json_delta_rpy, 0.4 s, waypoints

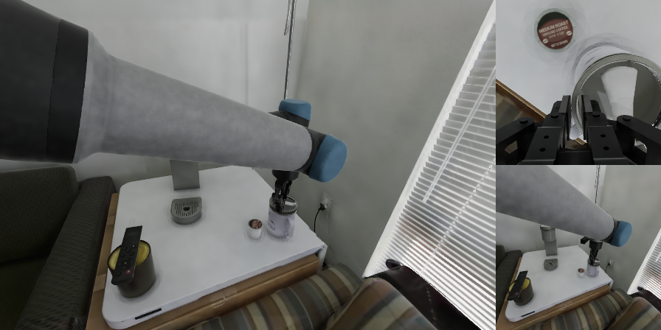R 818 -162 129, -1 1 -100, 99 12 -1, 9. Camera 337 -334 521, 76 46 -46, 54 -84 4

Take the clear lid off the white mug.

{"arm": {"position": {"x": 1.9, "y": 63.3, "z": 22.4}, "rotation": {"roll": -0.2, "pitch": -0.3, "yaw": 0.1}, "grip": 0.00}}
